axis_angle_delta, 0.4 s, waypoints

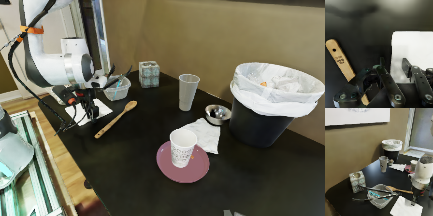R 290 166 13, 0 -1 -100, -9 100 -1, 40. Camera 120 -491 501, 56 61 -56, 76 -64 5

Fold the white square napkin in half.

position: 0.0 0.0 -0.1; rotation: -0.97 0.23 -0.03 0.1; gripper: 0.0
